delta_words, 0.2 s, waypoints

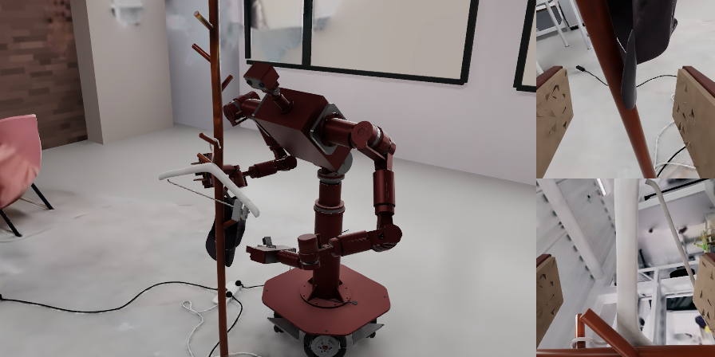R -284 633 1814, -46 -25 -85, 15 92 -35, 57. L -49 829 1538, -64 21 74, 76 25 60, 42. Base. Camera 1600, 0 34 94, 100 0 0

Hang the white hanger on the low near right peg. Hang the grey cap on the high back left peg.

R left 20 up 10 near 50 close 1 L left 40 down 30 away 30 tipnear 9 cw 5 tipright 8 close 1 B500500501
